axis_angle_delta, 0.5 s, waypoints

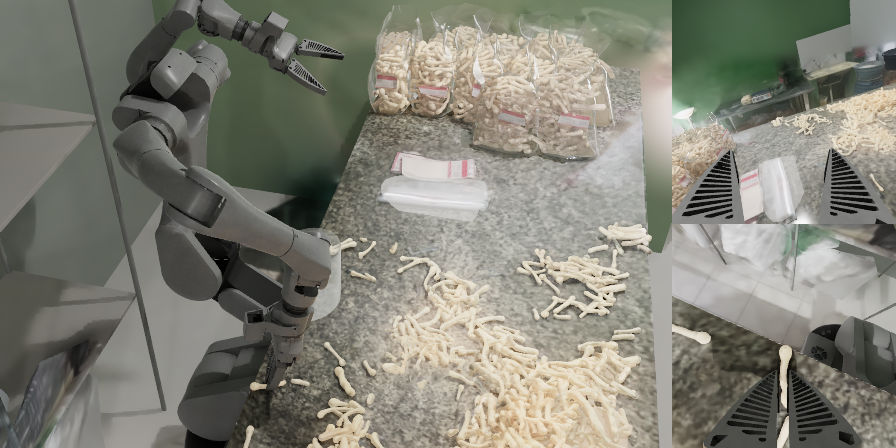R 314 -344 18, -23 -11 -97, -43 90 0, 11. L 271 335 428, 93 1 -36, -10 -96 -27, 119. Camera 775 -1494 1481, -20 75 -63, 97 26 0

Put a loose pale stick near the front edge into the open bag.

right position: -0.1 0.0 2.8; rotation: -0.21 -0.88 0.42 0.1; gripper: 0.8
